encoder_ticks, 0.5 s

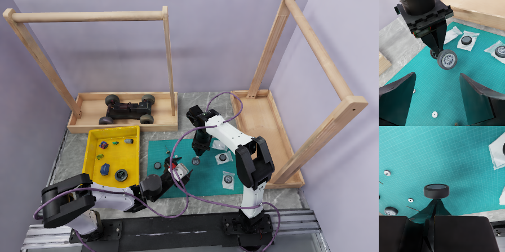R joints 28 107 84 -62 3 49, 298 -122 91, 11 2 -99, -34 -94 -6, 1. L joints -70 91 28 58 -22 11, 214 -56 145, 68 -73 -7, -72 -65 -23, 65. Camera -156 -49 972, 57 -3 -82, -5 -100 1
2365,3266,3009,1344,2077,2601,1,1254,3082,2368,2703,1799,2175,65

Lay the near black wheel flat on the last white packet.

2334,3314,3083,1254,2031,2657,0,1268,3172,2418,2824,1801,2189,66
